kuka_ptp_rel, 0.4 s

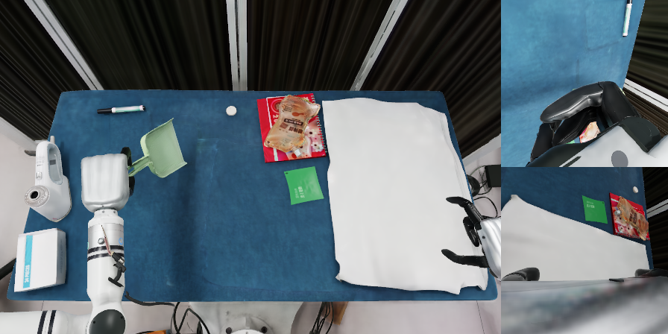R joints 5 -59 1 -90 -93 86 13, 329 -402 203, 39 63 -68, 85 4 53, 100, tips -30 73 137, -36 156 139, -42 82 97, -58 80 89, -63 82 58. L joints -33 -89 -23 -118 45 96 73, 447 254 198, 52 -16 -84, 85 5 52, 21, tips 7 93 118, 23 112 142, 29 81 92, 42 78 76, 60 72 74. Camera 190 -3 854, 38 0 -93, 1 -100 0

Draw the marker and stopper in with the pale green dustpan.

L: PTP_REL {A1 -7.37, A2 4.96, A3 -1.19, A4 3.16, A5 -5.53, A6 -7.31, A7 5.34}
L: GRIP(0.0)
